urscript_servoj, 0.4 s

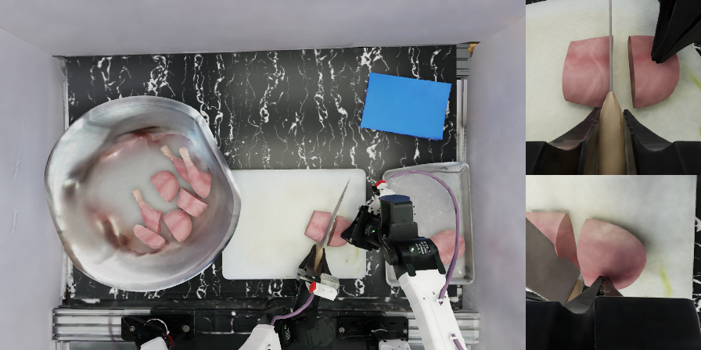R joints 5 98 64 -49 -18 25, 285 -216 56, 8 30 -95, -30 -90 -31, 0. L joints -77 124 64 35 -55 -20, 232 -145 43, 91 -32 -25, -33 -94 2, 20. Camera 455 0 852, -2 1 -100, 0 -100 -1
servoj([0.0851, 1.7053, 1.1097, -0.8636, -0.3075, 0.4422]) # right
rq_move(255) # right
servoj([-1.3515, 2.1693, 1.1157, 0.6099, -0.9528, -0.3520]) # left
rq_move(197) # left

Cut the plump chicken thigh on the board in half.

servoj([0.0947, 1.7156, 1.0937, -0.8443, -0.2846, 0.4480]) # right
servoj([-1.3647, 2.1489, 1.1043, 0.5808, -0.9894, -0.3461]) # left
rq_move(255) # left
